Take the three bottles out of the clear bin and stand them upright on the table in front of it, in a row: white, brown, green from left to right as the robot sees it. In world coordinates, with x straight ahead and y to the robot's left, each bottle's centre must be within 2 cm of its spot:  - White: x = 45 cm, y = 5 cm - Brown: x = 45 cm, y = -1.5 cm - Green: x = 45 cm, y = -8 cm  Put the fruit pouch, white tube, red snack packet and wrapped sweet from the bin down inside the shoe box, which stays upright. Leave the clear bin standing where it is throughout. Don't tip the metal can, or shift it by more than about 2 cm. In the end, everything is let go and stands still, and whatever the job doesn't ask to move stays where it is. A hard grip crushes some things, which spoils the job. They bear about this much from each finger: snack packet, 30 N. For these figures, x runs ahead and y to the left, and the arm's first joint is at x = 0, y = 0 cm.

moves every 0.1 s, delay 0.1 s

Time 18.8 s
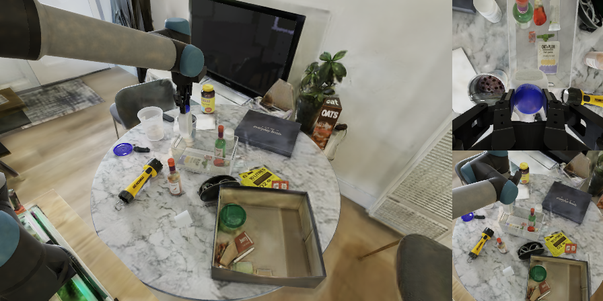C543 R466619438500600499476499403036

R503488500
R503491500
R503492500
R503493500
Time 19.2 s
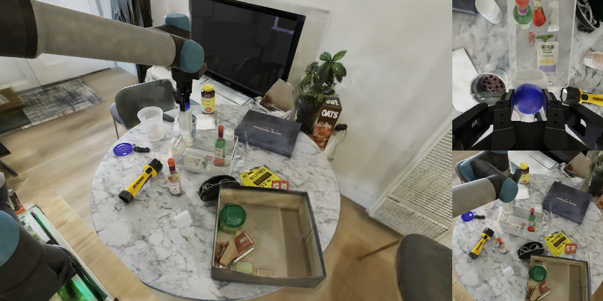C543 R466618438500600499476499403036

R503494500
R502496500
R501497500
hold
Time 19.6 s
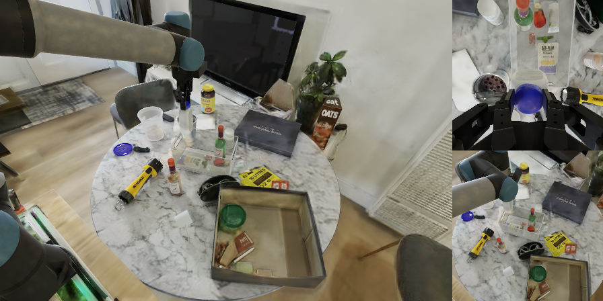C543 R467616438500600500475500403036

hold
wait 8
R496499491500502501490
R492496483500504501490
R482492463500508500490
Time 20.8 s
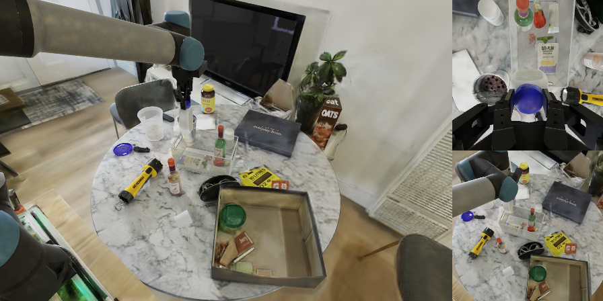C543 R466616437500600500475500403036

R475488447500511500490
R466489427500515500490
R459491413500518500490
R455499404500521500490
